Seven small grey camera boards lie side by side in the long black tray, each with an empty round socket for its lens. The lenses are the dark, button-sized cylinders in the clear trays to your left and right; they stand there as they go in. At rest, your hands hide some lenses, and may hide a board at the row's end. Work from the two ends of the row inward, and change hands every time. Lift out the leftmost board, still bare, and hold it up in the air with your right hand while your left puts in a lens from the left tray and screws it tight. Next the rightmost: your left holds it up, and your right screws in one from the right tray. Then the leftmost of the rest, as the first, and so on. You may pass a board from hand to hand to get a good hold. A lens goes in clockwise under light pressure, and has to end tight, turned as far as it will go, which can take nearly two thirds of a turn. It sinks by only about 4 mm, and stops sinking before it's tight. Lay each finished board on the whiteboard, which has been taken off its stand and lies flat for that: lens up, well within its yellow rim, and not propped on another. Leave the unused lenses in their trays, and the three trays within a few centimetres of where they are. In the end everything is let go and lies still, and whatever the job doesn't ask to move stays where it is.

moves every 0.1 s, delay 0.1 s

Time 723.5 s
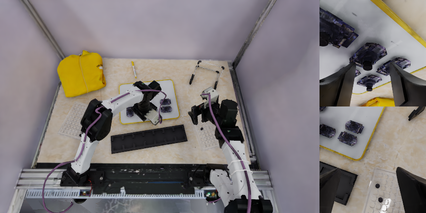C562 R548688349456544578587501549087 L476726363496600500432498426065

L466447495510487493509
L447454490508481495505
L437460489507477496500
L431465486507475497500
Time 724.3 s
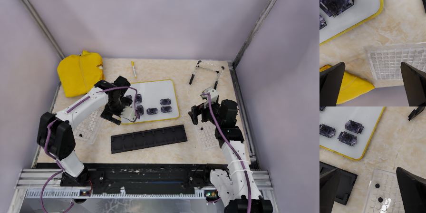C562 R548688349456544578587501549087 L442707352500600506462505408087

L445477484503481500500
L462482488503487501500
L475487492502491501500
L487491495502495501500
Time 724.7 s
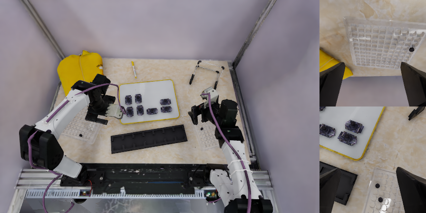C562 R548688349456544578587501549087 L426701348499600507479507402087

L492492498502497501500
L494493500503497501500
L495493500503497500500
L495493500503497500500
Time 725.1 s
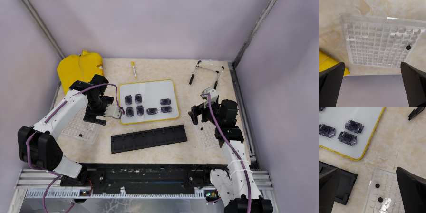C562 R548688349456544578587501549087 L425701347499600506481506402087

L495492501504498500500
L496493501503498500500
L497494501503499501500
L498497501
hold
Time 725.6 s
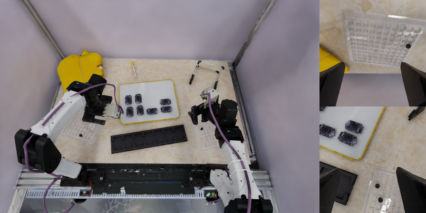C562 R548688349456544578587501549087 L424699347499600509482509402087

hold
hold
hold
hold
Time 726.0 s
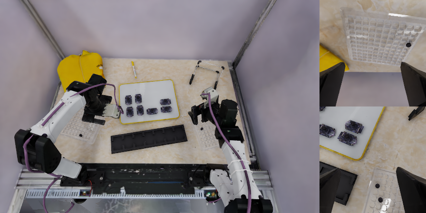C562 R548688349456544578587501549087 L423699347498600509483509402087

hold
hold
hold
hold
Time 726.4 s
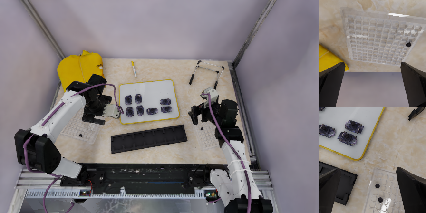C562 R548688349456544578587501549087 L423699347498600509483509402087

hold
hold
hold
hold
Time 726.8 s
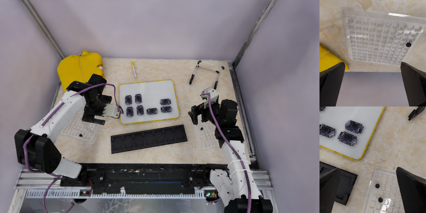C562 R548688349456544578587501549087 L423699347498600509483509402087

hold
hold
hold
